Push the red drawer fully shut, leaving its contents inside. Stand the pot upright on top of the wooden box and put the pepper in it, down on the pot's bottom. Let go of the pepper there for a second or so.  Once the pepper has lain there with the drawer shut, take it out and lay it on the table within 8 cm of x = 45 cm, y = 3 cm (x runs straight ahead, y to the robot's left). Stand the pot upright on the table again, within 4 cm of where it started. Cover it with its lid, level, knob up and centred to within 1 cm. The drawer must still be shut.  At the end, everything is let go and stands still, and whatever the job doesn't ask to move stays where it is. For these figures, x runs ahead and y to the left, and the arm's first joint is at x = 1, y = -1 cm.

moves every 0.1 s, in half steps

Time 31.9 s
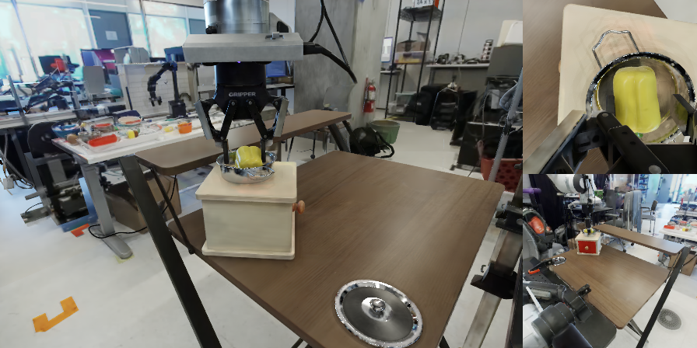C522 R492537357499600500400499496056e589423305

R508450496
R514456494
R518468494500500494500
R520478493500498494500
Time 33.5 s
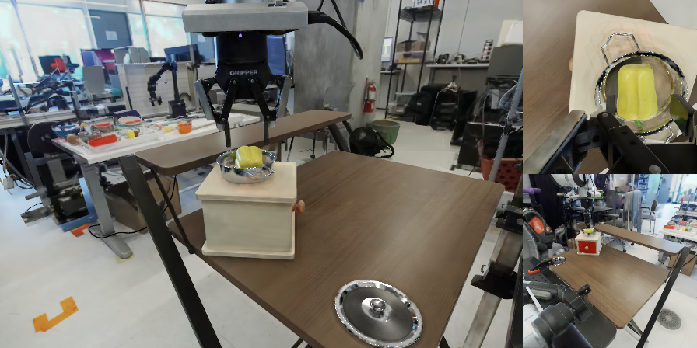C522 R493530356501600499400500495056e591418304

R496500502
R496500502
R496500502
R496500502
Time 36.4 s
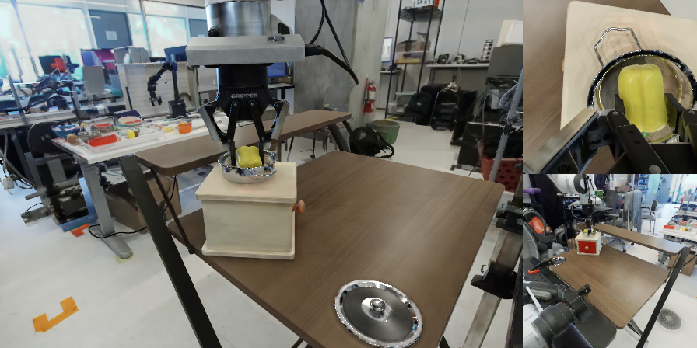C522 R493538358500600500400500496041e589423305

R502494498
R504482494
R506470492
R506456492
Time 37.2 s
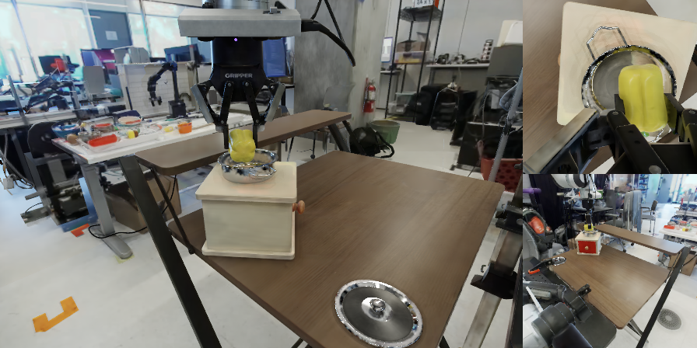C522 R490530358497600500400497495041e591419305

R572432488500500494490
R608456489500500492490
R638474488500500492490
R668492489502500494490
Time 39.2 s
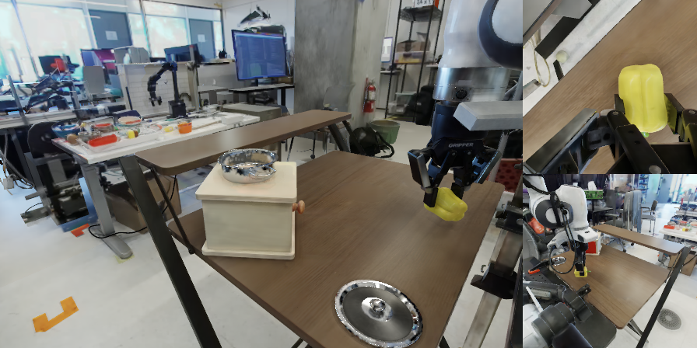C522 R577561357500600500400500496041e612398314

R504538498
R504526500
R504520500
R506512500
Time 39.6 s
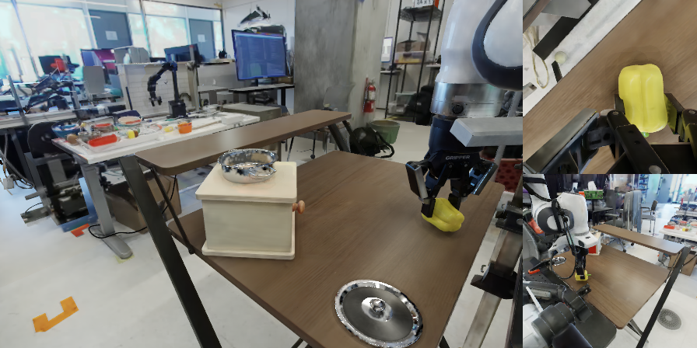C522 R577566357500600500400500496041e609402317

R506508498
R506502498
R506500498
R506500498
R508500498
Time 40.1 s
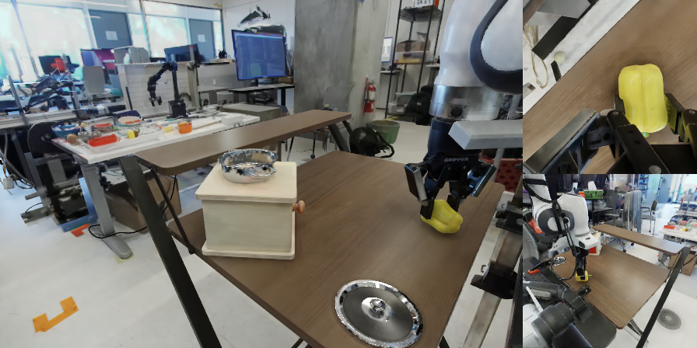C522 R577566357500600500400500496041e609402318

R508500496
R508498496
R506498496
R506498496
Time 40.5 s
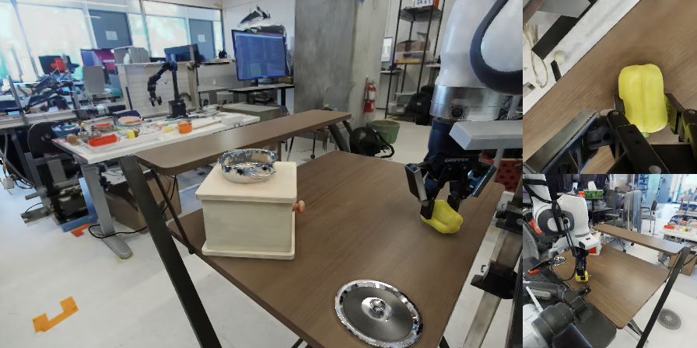C522 R577567357500600500400500496041e609403318

R506498496
R506498496
R506498496
R504498496
R504498496
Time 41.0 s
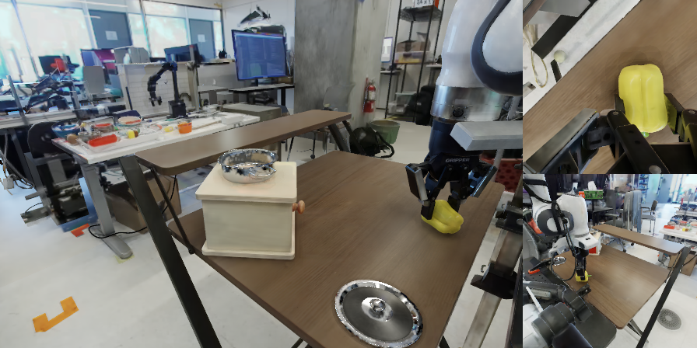C522 R577567357500600500400500496041e609402318

R504498496498500498521
R504498496498500498521
R504498496498500498521
R500496500500500500513
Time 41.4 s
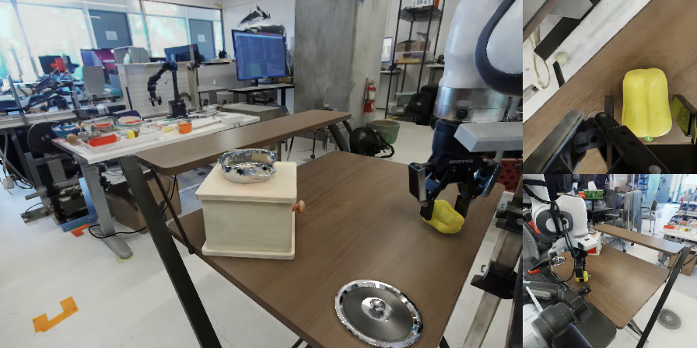C522 R579567356500600500400500496060e609402318

R494492502
R492488504
R492474504
R494460502
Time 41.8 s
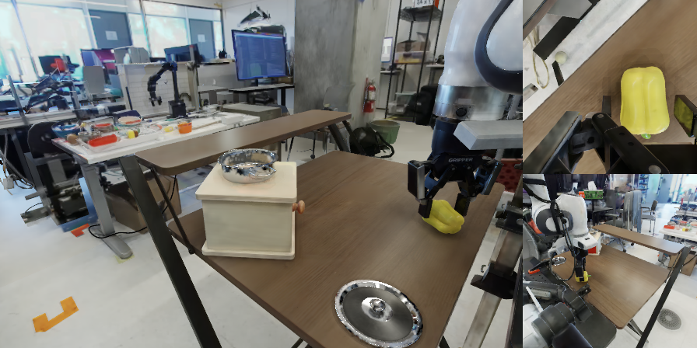C522 R578566356500600500400500496062e610401317

R496430502
R498404498
R488376494500494498500
R480358491500492498500
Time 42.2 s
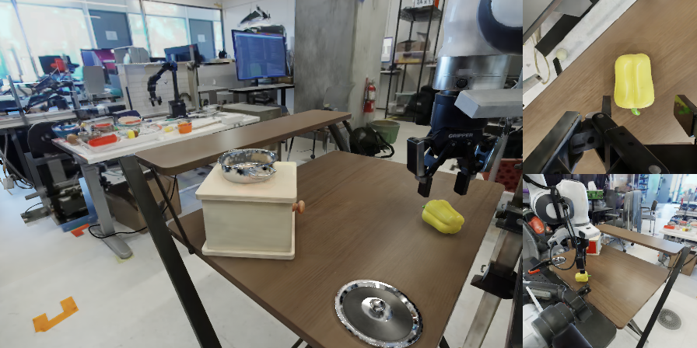C522 R576554358500600500400500493062e615394311

R456358485500484500474
R440368484500478500474
R413396482500470500478
R394420487502462498488
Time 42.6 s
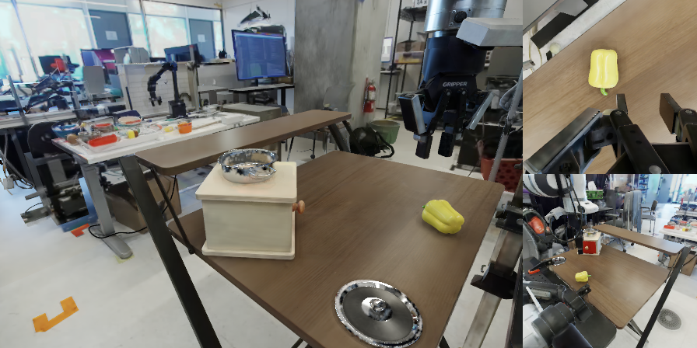C522 R566535355499600499402499480036e624385302

R370446494504456498500
R354464498504450496500
R344476500504446496500
R340486506504444496500
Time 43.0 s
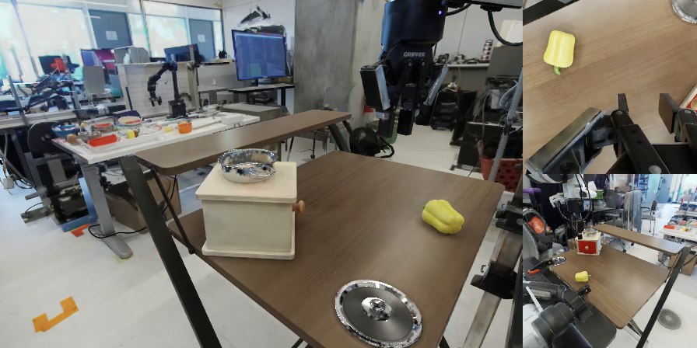C522 R547526351498600498410497457036e622385300

R334496509504446496500
R330500511504446496500
R324506511504452494500
R318510511504456494500
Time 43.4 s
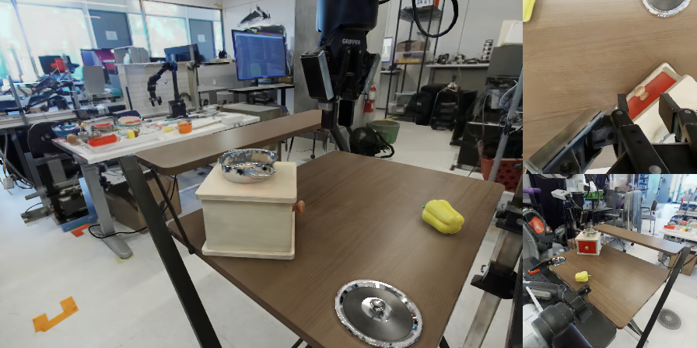C522 R524521349498600498424497435036e612392301

R318520511504468496500
R318530513504476496500
R334544515506486496500
R348556514506492496500
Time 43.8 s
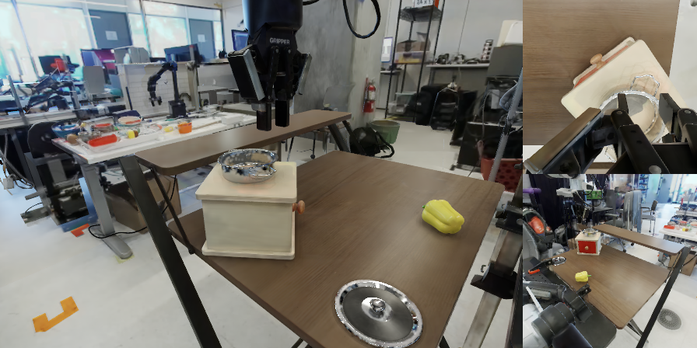C522 R501521347499600497432497427036e601404304

R376566515506496496500
R398572515506500496500
R424564514506502496500
R444556514506502498500
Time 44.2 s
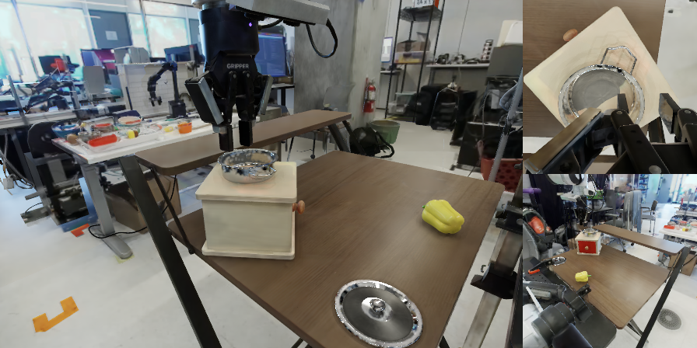C522 R489529347500600497434498425036e592417306

R460540513506502498500
R472530511506504498500
R478520511506504498500
R484518508506504498500
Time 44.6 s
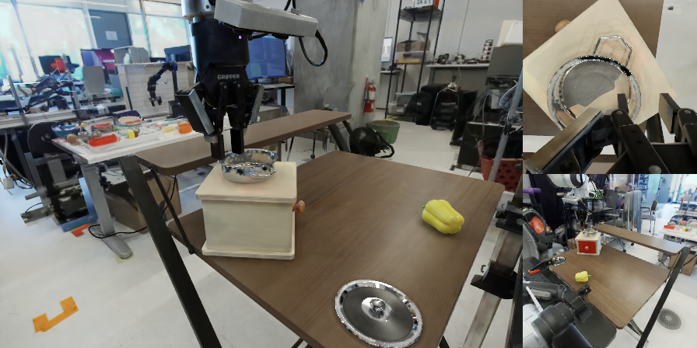C522 R486531348499600498434498425036e590421306

R486516508506504498500
R488518508506504498500
R490518508504504498500
R490518506
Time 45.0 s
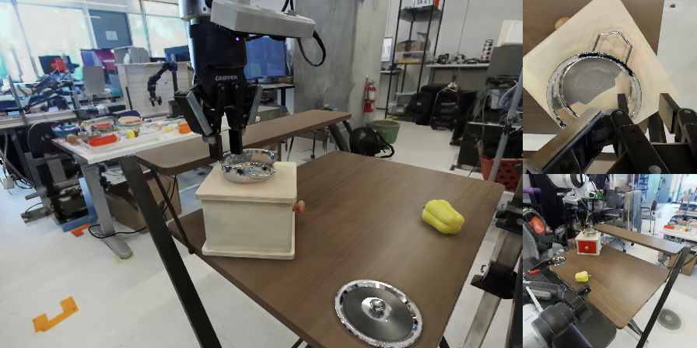C522 R486532348500600499433499426036e589422306

R492514504
R494508502
hold
R500496500
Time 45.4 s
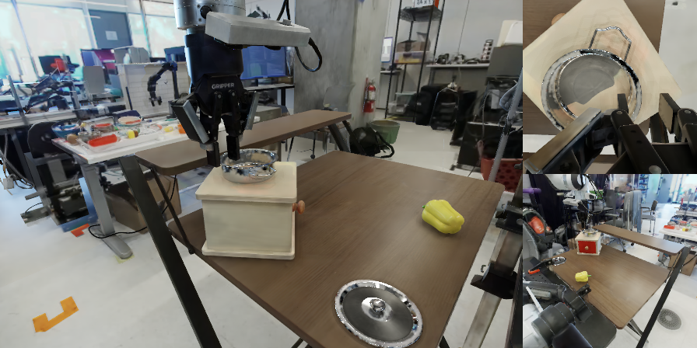C522 R485534349500600500433500426036e588425307

R502494500
R504496500
R504496500
R506498500
R504498500
R504498498
R504498498
R504498498
R504498498
R504500498
R504502498
R506514498
R506526498
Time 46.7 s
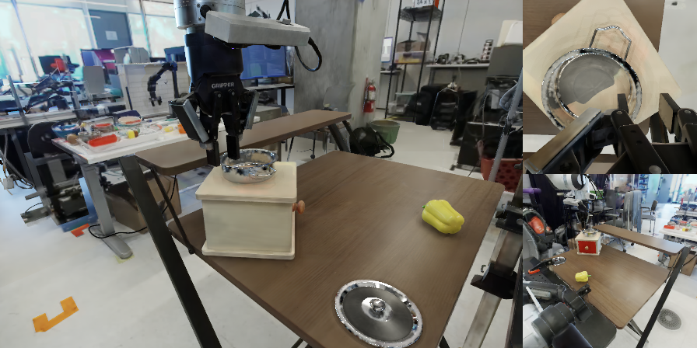C522 R485534349500600499432500426036e588425307

R506534500
R502540502
R496538504
R492534506
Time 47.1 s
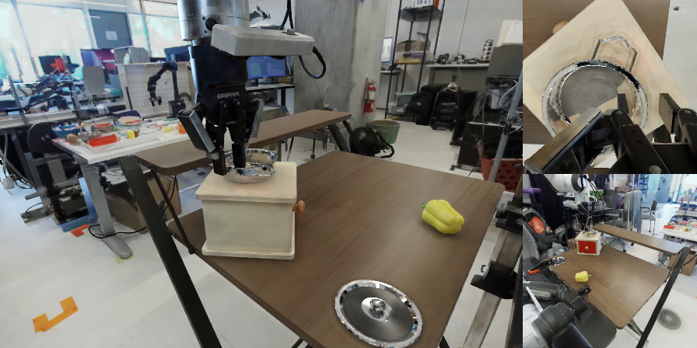C522 R487537348502600498432500426036e588426307

R490528506
R488522506
R488516506
R488514506
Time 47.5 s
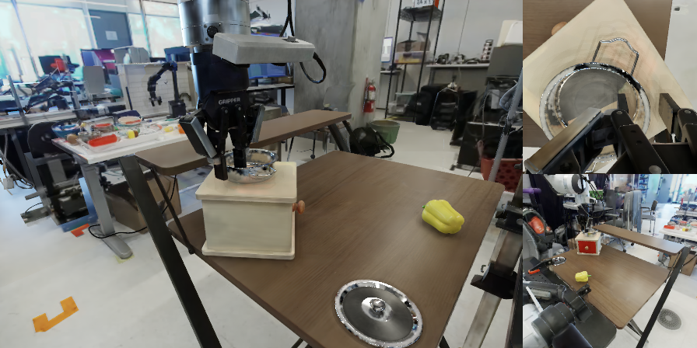C522 R487539348502600498432500426036e588426307

R488512506
R488512506
R490512506502498504464
R494510504502498502464
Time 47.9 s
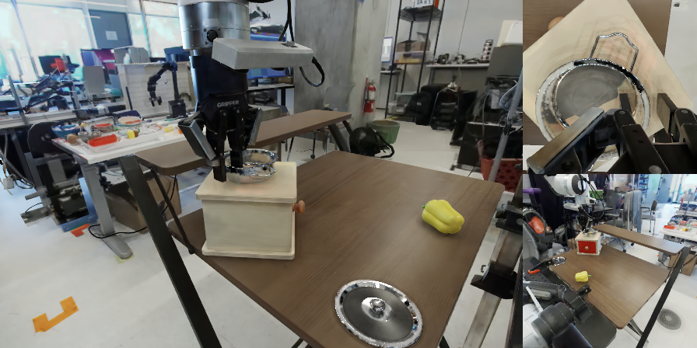C522 R486540349500600499432500426026e588427307

R496506502502498500468
R496502502502498500479
R496498502500498500489
R500500500500500500490
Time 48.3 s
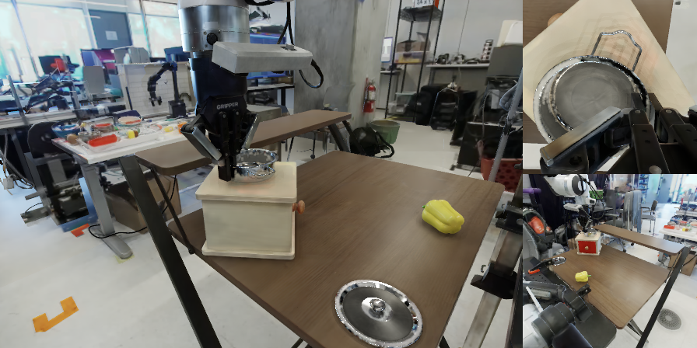C522 R486541349500600500433500426010e588427307

R500498500500500500490
R500496498500500500490
R500480500
R502466500
R512448506
R524432509
R555432521
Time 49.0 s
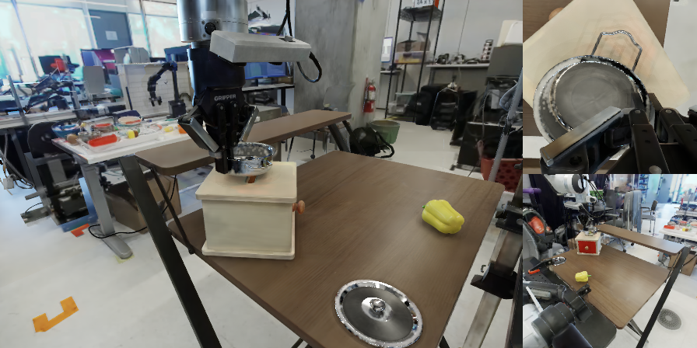C522 R485537350498600500433499426009e589425308

R585442530
R623458543
R649472552
R674484559
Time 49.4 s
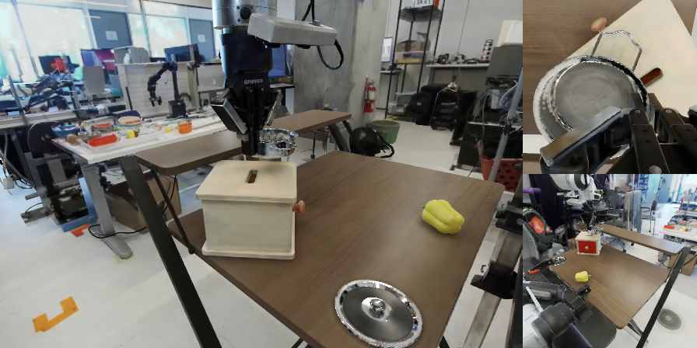C522 R497534359499600500433500426009e594416310

R688488561
R694492559
R696494557
R694498553
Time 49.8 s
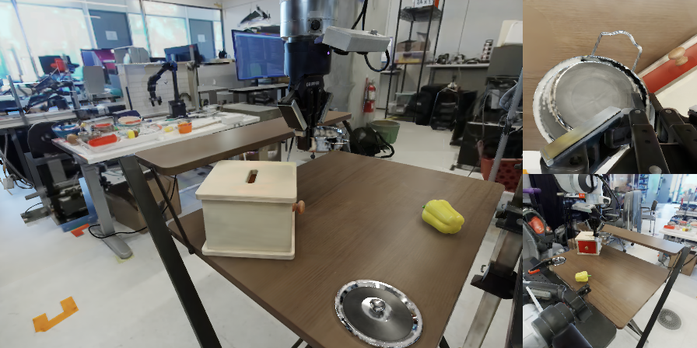C522 R522536371500600500433500426009e604406314

R689502551
R685506551
R681510551
R677512551
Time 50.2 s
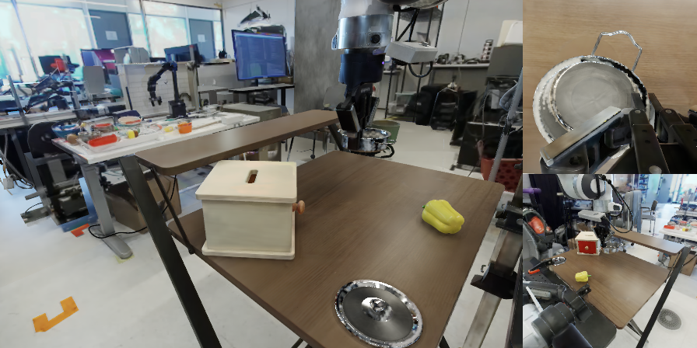C522 R548541383501600500434501425009e612401319

R674514553
R659522548
R645530544
R617548533
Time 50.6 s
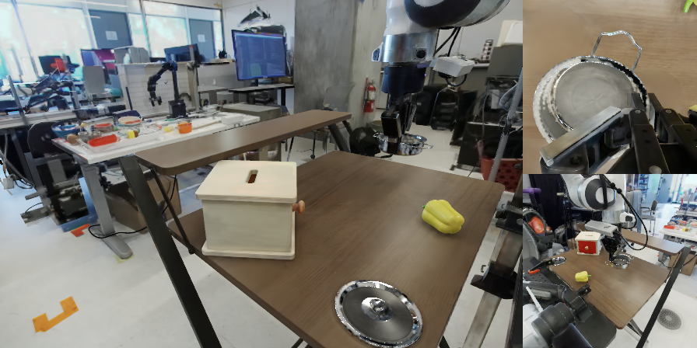C522 R572547393501600500434501425009e619400326

R591564526
R556576514
R532586507
R512576502
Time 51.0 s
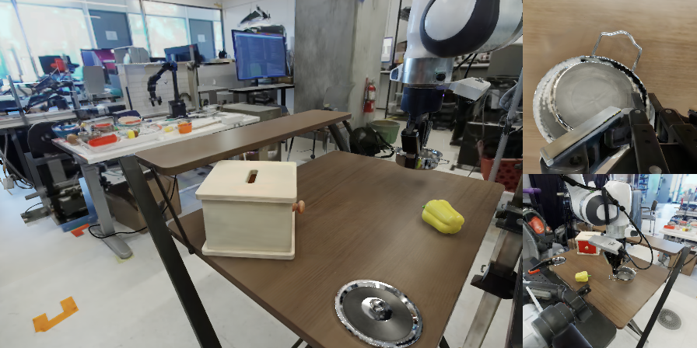C522 R583558395501600500434501425009e620404332

R502564502
R494546506
R492532510
R494522512
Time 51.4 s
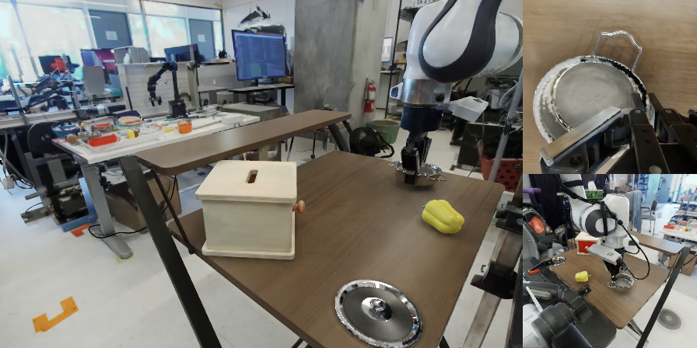C522 R583566394501600500434501425009e618410335

R494514512
R496508510
R496504508
R496500508
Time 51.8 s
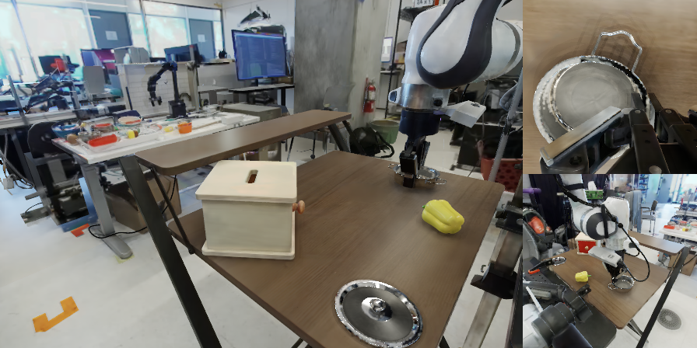C522 R583568395501600500434501425009e618411336

R498498508
R498498506
R498498506
R498498506
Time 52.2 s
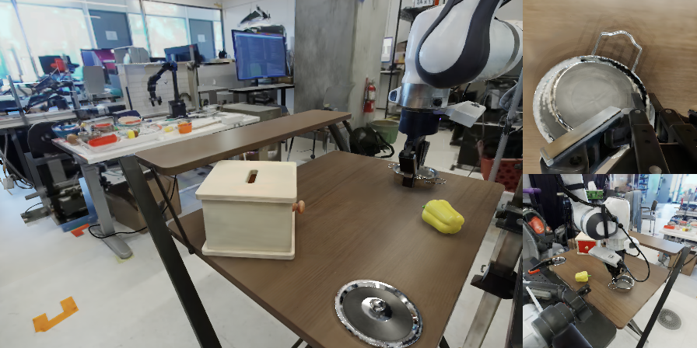C522 R583568395500600500433500426009e618412336

R498498504
hold
hold
hold
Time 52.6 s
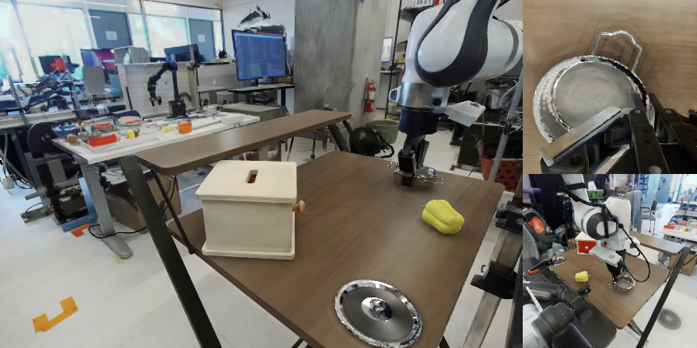C522 R583568396500600500433500426009e618412336

hold
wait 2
R502500500500500500526
R502500500500500500526
R502500500500500500525
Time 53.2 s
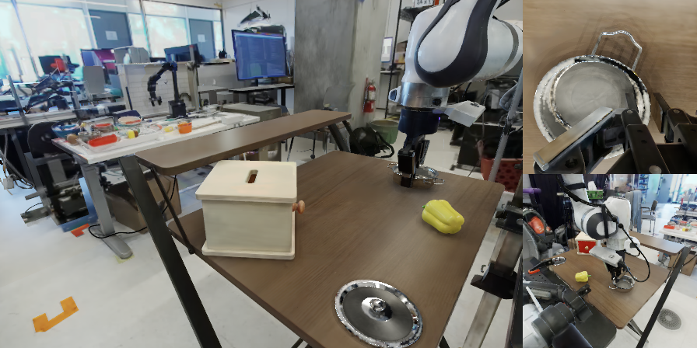C522 R583568396500600500433500426025e618412336

R502500500500500498515
R502498500500500498505
R502494500
R502478500
R502460498
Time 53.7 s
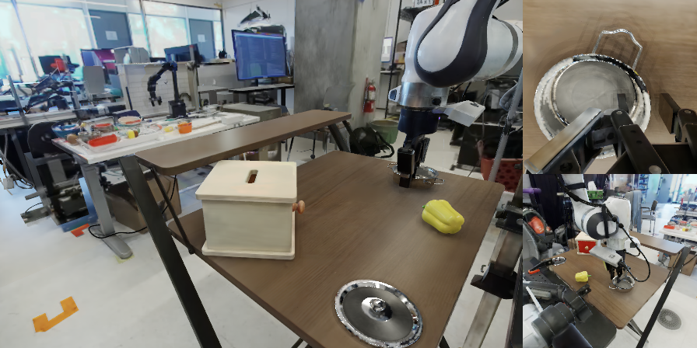C522 R582568396500600500433500426036e618411336

R500430494
R500404486
R495392464
R490390442
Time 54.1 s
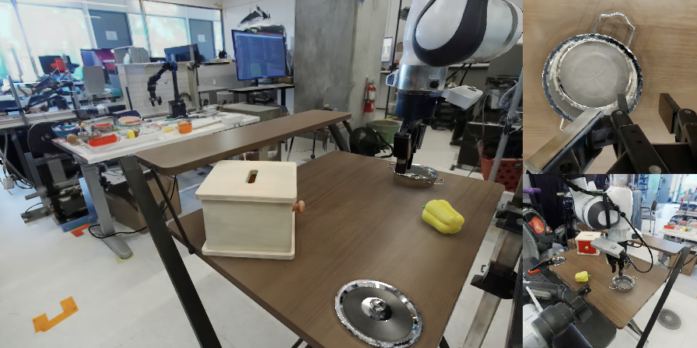C522 R579558397498600501433499425036e620406333

R478412409
R467434383498502494500
R454458355498502494500
R446474339498502494500
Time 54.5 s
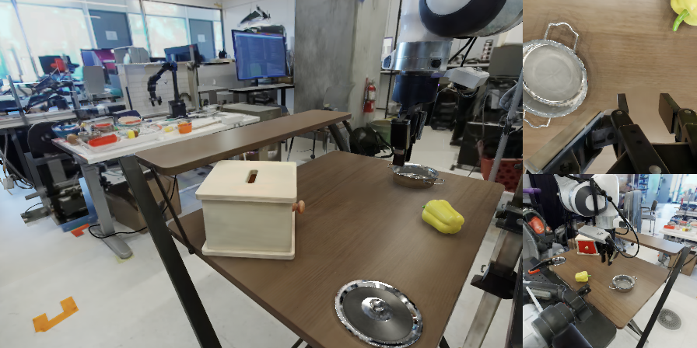C522 R570550382498600499434498425036e619398323

R437482332500502494500
R431484330
R429486330
R429486332
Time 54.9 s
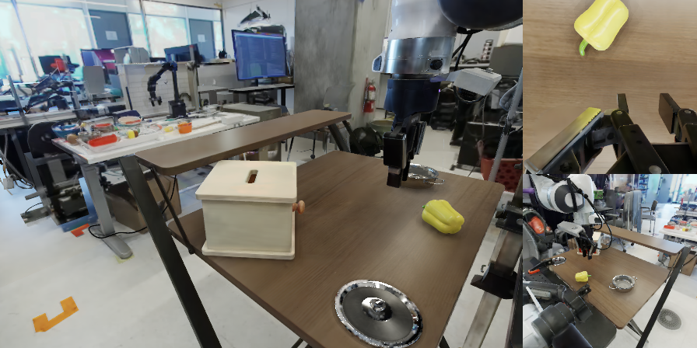C522 R556550357499600498434498425036e613396313

R430486336
R428486340
R430486348
R432488354
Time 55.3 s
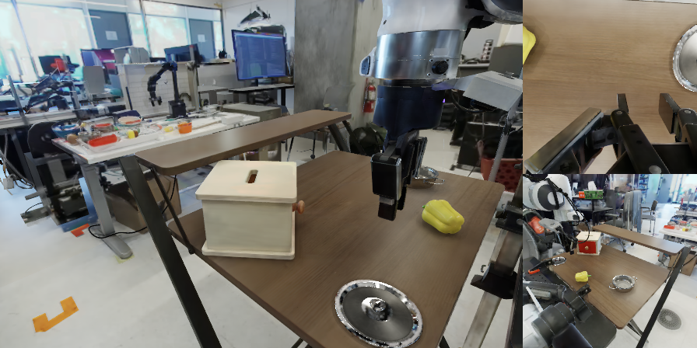C522 R543550332500600498434499425036e608396302

R439500374
R443512392
R456542421
R466568445
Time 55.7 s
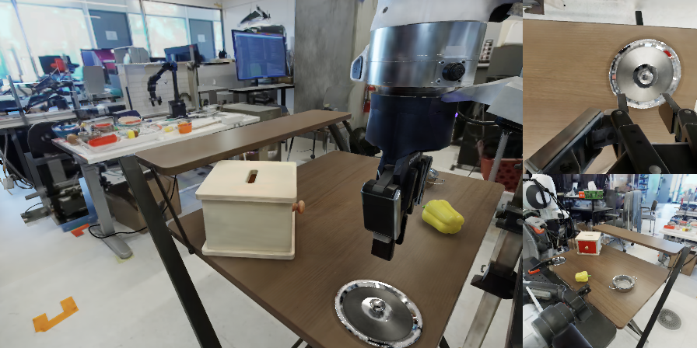C522 R534552314499600498434498425036e604397295

R479588471
R486596486
R490584496
R492570500
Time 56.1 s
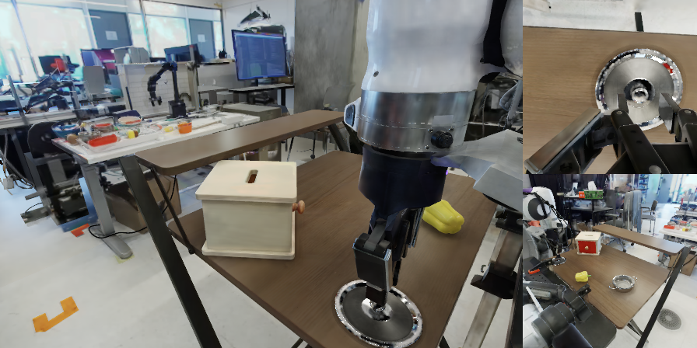C522 R533564311500600499434499425036e597405294

R492548500
R492532500
R494518498
R494510498
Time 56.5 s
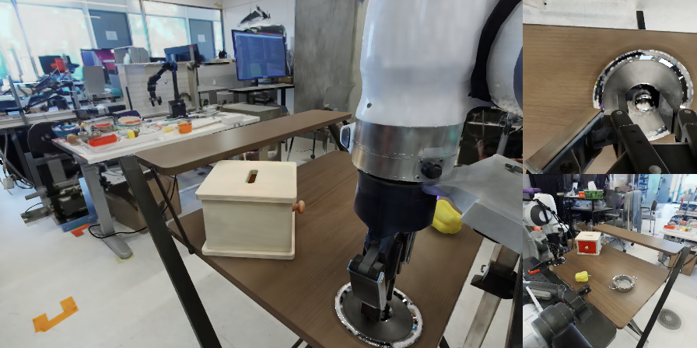C522 R533569312500600499434500425036e594410295

R496506498
R498504498
R500502498
R500502498
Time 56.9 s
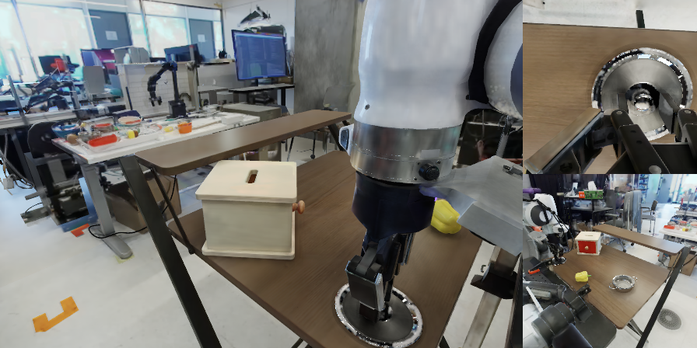C522 R532569312500600499433500425036e593410295

hold
hold
hold
hold
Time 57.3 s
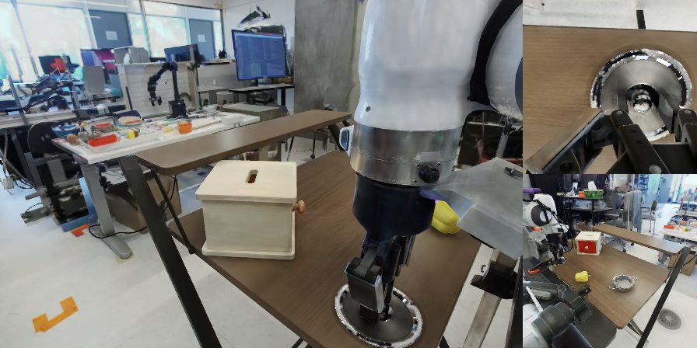C522 R532569311500600500433500426036e593410295

hold
hold
R500500500500500500464
R500502500500500500464
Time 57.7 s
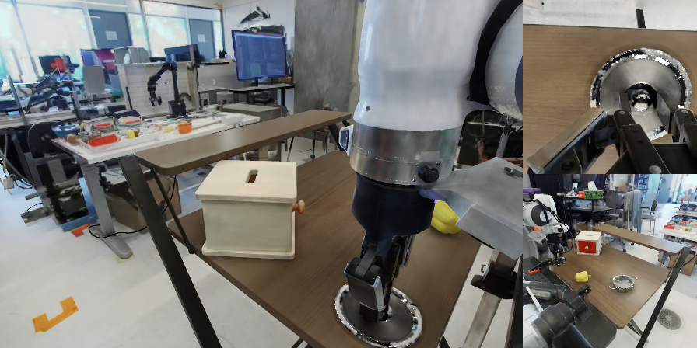C522 R532569312500600500433500426026e593410295

R502502500500500500468
R504502498500500500479
R506504498500500500482
R504504498500500500482
R504500498500500500482
R504498498
R504484498
R504470498
R506440502
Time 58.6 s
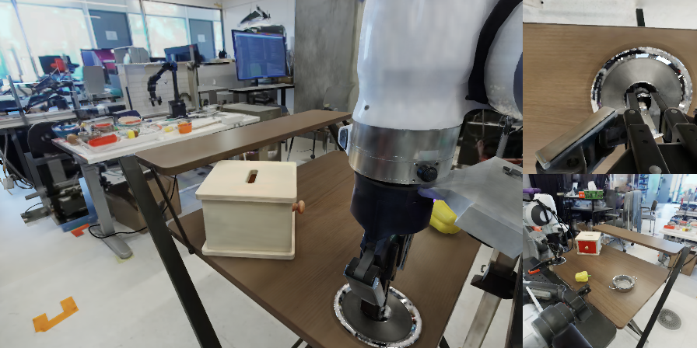C522 R531569312500600500433500426017e594409295

R508412506
R520386517
R535372531
R556382557
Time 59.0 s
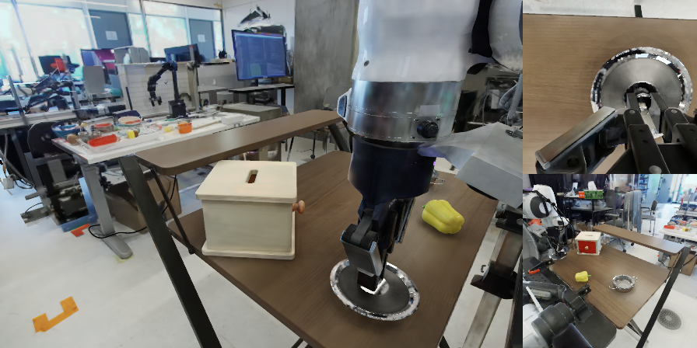C522 R531559314499600500432499426017e598403295

R570400574
R589430600
R599454617
R608472631498496496490
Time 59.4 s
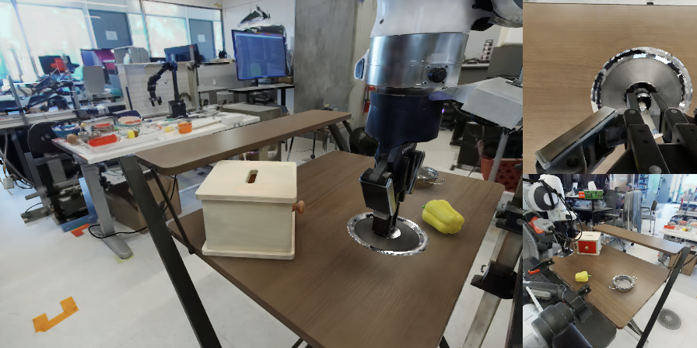C522 R541552330499600500431500427017e606397301

R608480639
R604484641
R602484641
R598484639
